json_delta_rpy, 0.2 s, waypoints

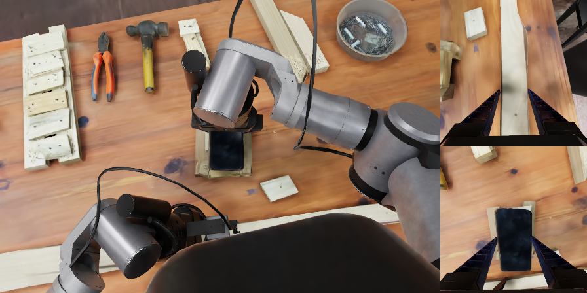R 432 -80 80, 18 -4 -98, -26 -97 -1, 76. L 216 10 19, -6 -50 -86, -99 11 0, 65. Camera 129 5 873, 32 -8 -94, -23 -97 0

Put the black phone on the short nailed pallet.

{"right": {"position": {"x": 2.2, "y": 2.3, "z": -12.8}, "rotation": {"roll": -0.4, "pitch": 0.2, "yaw": -0.3}, "grip": 0.34}, "left": {"position": {"x": 0.0, "y": -1.0, "z": -5.0}, "rotation": {"roll": 0.4, "pitch": 0.0, "yaw": 0.0}, "grip": 0.23}}
